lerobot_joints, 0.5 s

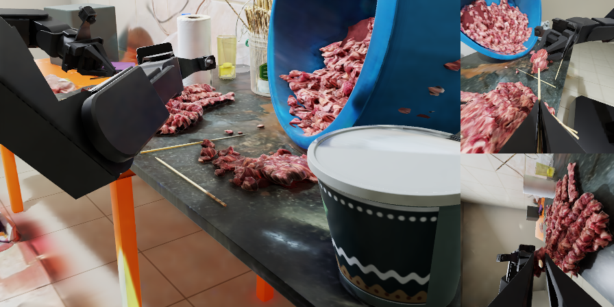R joints -39 1 51 -65 -108 -6 26, 517 172 156, 35 92 -15, 9 -19 -98, 16. L joints 27 -46 -22 65 37 -69 -6, 466 285 136, 39 -85 -35, -91 -42 0, 3. Camera 69 -748 389, 52 76 -38, 82 -57 0
{"right_j1.pos": -39.2, "right_j2.pos": 0.7, "right_j3.pos": 50.7, "right_j4.pos": -65.5, "right_j5.pos": -108.1, "right_j6.pos": -5.9, "right_j7.pos": 26.2, "right_grip.pos": 16, "left_j1.pos": 27.2, "left_j2.pos": -46.4, "left_j3.pos": -21.8, "left_j4.pos": 64.7, "left_j5.pos": 37.2, "left_j6.pos": -68.7, "left_j7.pos": -6.3, "left_grip.pos": 3}

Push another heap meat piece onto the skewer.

{"right_j1.pos": -39.2, "right_j2.pos": 0.7, "right_j3.pos": 50.7, "right_j4.pos": -65.5, "right_j5.pos": -108.1, "right_j6.pos": -5.9, "right_j7.pos": 26.2, "right_grip.pos": 32, "left_j1.pos": 27.2, "left_j2.pos": -46.4, "left_j3.pos": -21.8, "left_j4.pos": 64.7, "left_j5.pos": 37.2, "left_j6.pos": -68.7, "left_j7.pos": -6.3, "left_grip.pos": 0}
